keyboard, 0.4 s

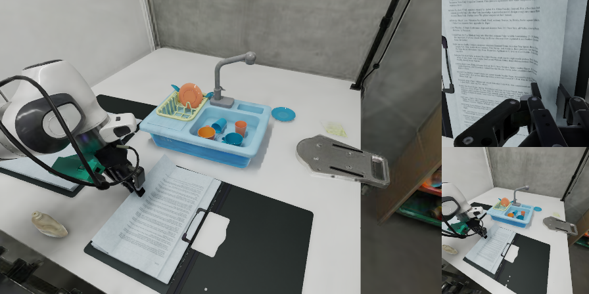R -224 501 363, 26 96 -10, -88 28 39, 24. Camera 559, 0 69 73, 100 0 0

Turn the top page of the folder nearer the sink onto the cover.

> d5 r6 s2 x24
